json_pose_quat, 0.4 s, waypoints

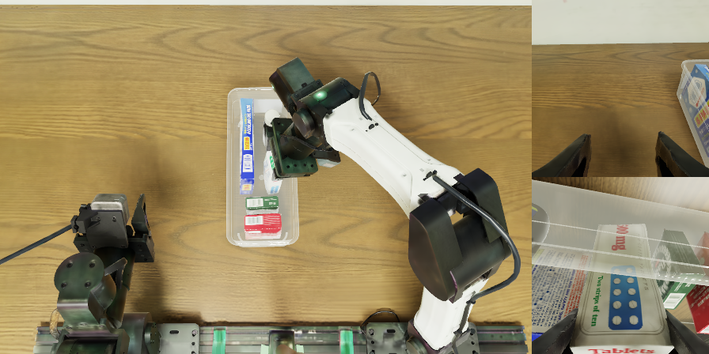R 316 13 114, -7 36 -93, -98 -18 0, 49. L 217 250 212, 95 0 -33, 0 -100 0, 40. Camera 30 35 893, 32 -1 -95, 0 -100 1
{"right": {"position": [0.316, 0.013, 0.114], "rotation": [0.120, -0.753, 0.630, 0.144], "gripper": 0.049}, "left": {"position": [0.217, 0.250, 0.212], "rotation": [0.001, -0.814, 0.001, -0.581], "gripper": 0.040}}

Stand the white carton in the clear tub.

{"right": {"rotation": [0.122, -0.754, 0.630, 0.141], "gripper": 0.060}, "left": {"rotation": [0.000, -0.817, 0.002, -0.576]}}
